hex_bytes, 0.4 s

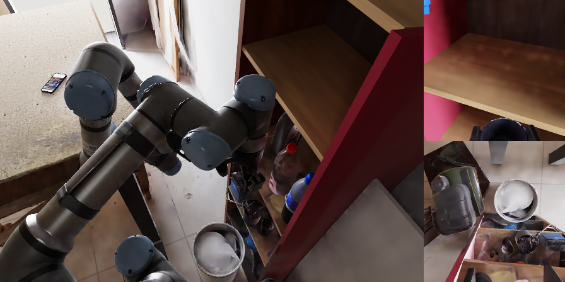R 76 675 387, 0 100 0, -42 0 91, 62. L 21 674 571, 88 -47 -3, 4 0 100, 44. Camera 1194, 0 80 60, 100 0 0

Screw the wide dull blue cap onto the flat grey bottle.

640C996C38007FF104489800800800800800800F68
